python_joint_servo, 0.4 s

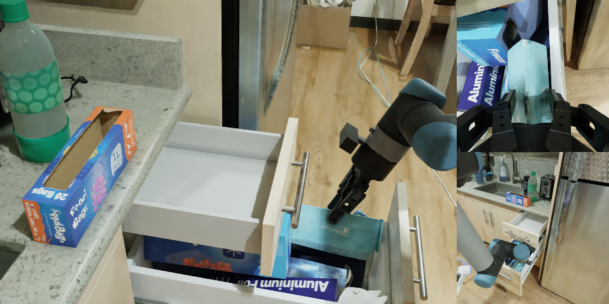R joints -242 -44 118 -156 -61 -72, 453 -310 -212, 38 33 -86, 20 -94 -27, 42. Camera 327 478 511, 34 -73 -60, -91 -42 0
arm.servo_j([-4.226, -0.763, 2.058, -2.731, -1.061, -1.262])
arm.gripper.move(0.042)

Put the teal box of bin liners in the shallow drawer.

arm.servo_j([-4.249, -0.928, 2.027, -2.525, -1.064, -1.287])
arm.gripper.move(0.002)
